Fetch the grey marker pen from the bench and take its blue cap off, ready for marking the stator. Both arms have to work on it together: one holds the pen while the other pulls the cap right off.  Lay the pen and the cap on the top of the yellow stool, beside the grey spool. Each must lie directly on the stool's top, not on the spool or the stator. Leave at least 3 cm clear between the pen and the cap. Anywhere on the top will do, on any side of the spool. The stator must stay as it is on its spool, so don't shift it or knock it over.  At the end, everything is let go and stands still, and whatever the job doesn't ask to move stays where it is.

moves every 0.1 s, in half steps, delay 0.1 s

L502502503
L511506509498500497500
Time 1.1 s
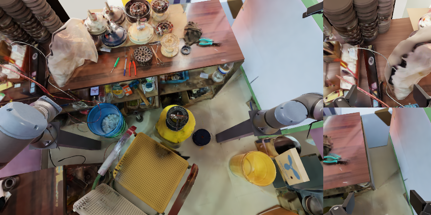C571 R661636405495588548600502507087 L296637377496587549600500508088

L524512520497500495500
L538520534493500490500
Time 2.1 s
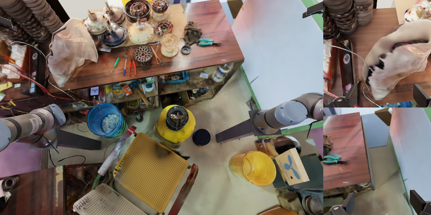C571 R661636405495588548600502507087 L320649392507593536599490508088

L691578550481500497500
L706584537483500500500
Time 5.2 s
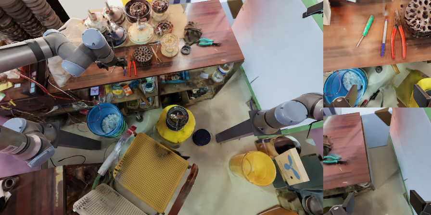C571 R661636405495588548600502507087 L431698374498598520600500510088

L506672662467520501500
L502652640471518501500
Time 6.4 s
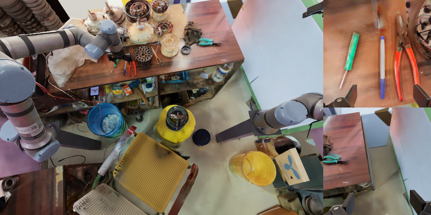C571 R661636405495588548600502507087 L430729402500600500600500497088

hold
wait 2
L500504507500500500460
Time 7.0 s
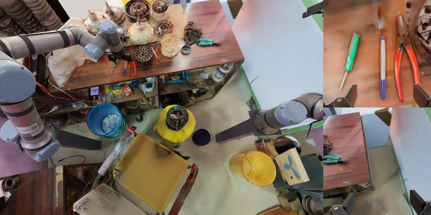C571 R661636405495588548600502507087 L430730402500600500600500497088

L502520530
L501522533499500498460
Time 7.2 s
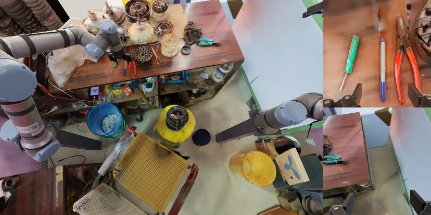C571 R661636405495588548600502507087 L430730403500600500600500497068

L501524536499500498464
L501524536499500498477
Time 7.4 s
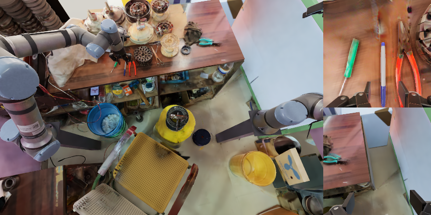C571 R661636405495588548600502507087 L430732405500600500600500497047

L501526536500500500477
L500526534500500500487
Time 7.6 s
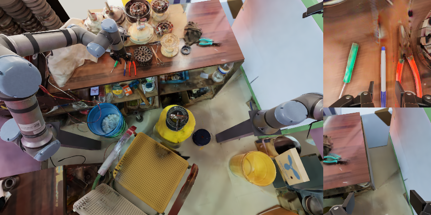C571 R661636405495588548600502507087 L430733408500600500600500497032

L501528533
L501530529
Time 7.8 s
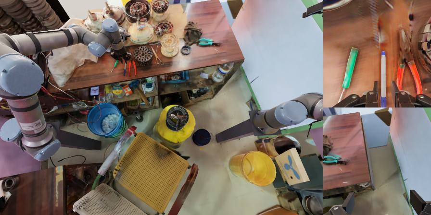C571 R661636405495588548600502507087 L430735410500600500600500497024

L502534523
L500536514
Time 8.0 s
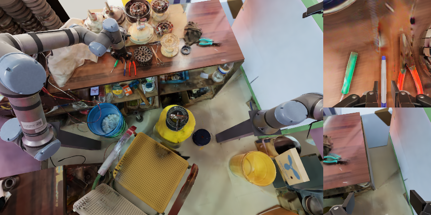C571 R661636405495588548600502507087 L430736411500600500600500497024

L501538509
L501536504
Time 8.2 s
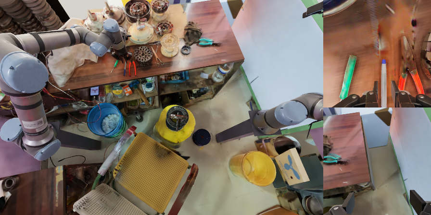C571 R661636405495588548600502507087 L430738413500600500600500497024

L500532503
L500524500
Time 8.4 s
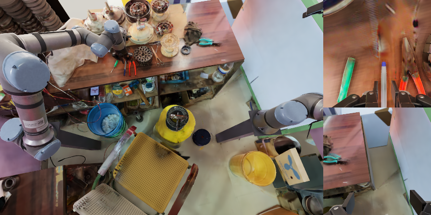C571 R661636405495588548600502507087 L431740413500600500600500497024

L499516498
L499510498500498500476
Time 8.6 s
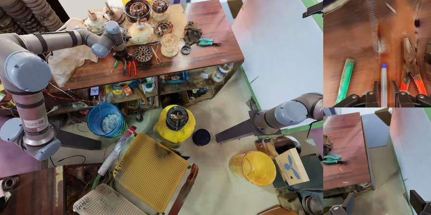C571 R661636405495588548600502507087 L431742413500600500600500497024

L499506498500498500476
L499504498500498500476
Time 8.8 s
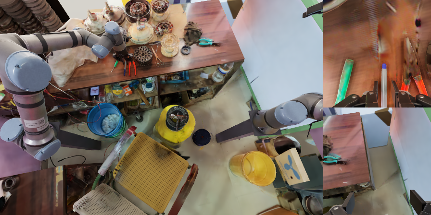C571 R661636405495588548600502507087 L431743413500600500600500497024

hold
L499500498498500501488
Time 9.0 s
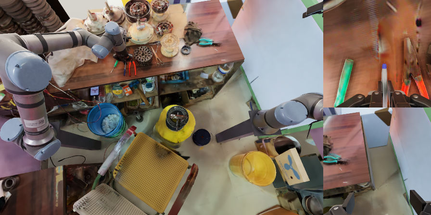C571 R661636405495588548600502507087 L431743413500600500600500498010

L499500498498500501493
L499500498498500501493
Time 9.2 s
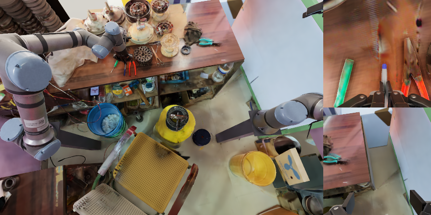C571 R661636405495588548600502507087 L431743413500600500600500498007

L499500498498500501493
hold
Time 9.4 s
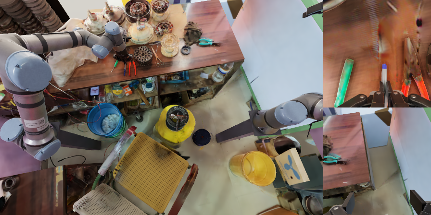C571 R661636405495588548600502507087 L430743413500600500600500498007

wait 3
L500490500
L500480500
L500470500
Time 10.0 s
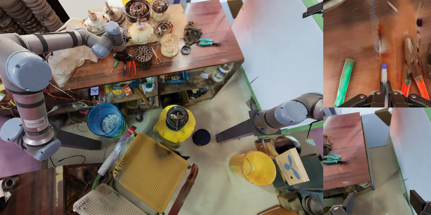C571 R661636405495588548600502507087 L430743413500600500600500498007

L500462500
L502452503
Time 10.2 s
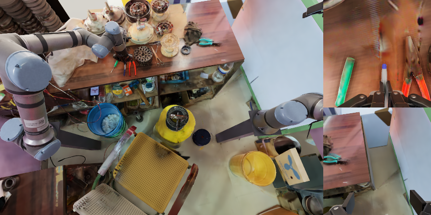C571 R661636405495588548600502507087 L430742413499600499600501498007

L502450503
L502450503
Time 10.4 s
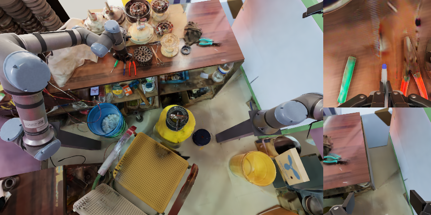C571 R661636405495588548600502507087 L430740413499600499600501498007

L502450503
L501450502
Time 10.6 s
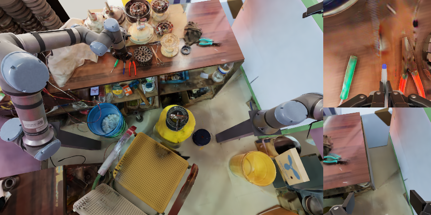C571 R661636405495588548600502507087 L430737413499600499600501498007

L501450502
L501460502
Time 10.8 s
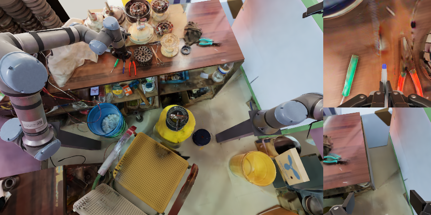C571 R661636405495588548600502507087 L430735413499600499600501498007

L502470503
L502478503
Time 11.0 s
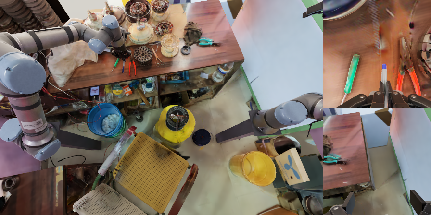C571 R661636405495588548600502507087 L430733413499600499600501498007

L502484503
L501488502
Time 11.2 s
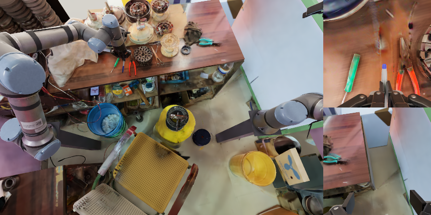C571 R661636405495588548600502507087 L430732413499600499600501498007

L501490502
L501490502
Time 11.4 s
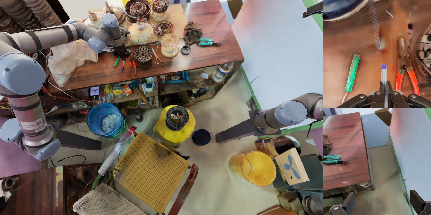C571 R661636405495588548600502507087 L430731413499600499600501498007

L501494502
L501496502
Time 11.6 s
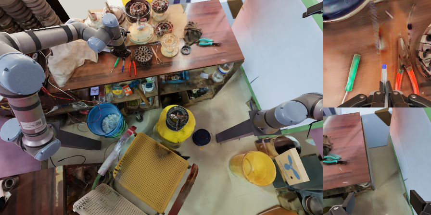C571 R661636405495588548600502507087 L430731413500600499600500498007

hold
hold
